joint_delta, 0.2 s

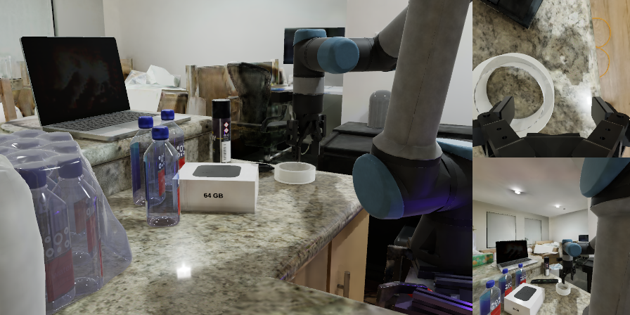R joints -239 -101 131 -120 -90 -28, 298 -240 51, 0 0 -100, -52 -86 0, 77. Camera 246 921 325, 19 -95 -24, -98 -19 0

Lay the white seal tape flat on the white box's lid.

R505513518469500505460
